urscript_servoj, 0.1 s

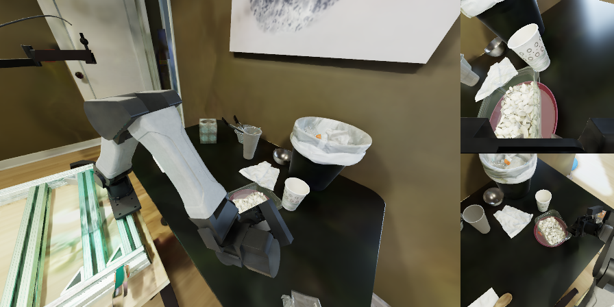R joints -69 129 75 -9 -59 -27, 280 -345 71, 88 9 -46, -15 -87 -47, 39. Camera 34 -481 514, 57 60 -56, 76 -65 6
servoj([-1.1962, 2.2482, 1.3010, -0.1533, -1.0265, -0.4782])
rq_move(122)

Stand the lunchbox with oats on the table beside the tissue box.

servoj([-1.1583, 2.2762, 1.3029, -0.0964, -0.9942, -0.4090])
rq_move(137)
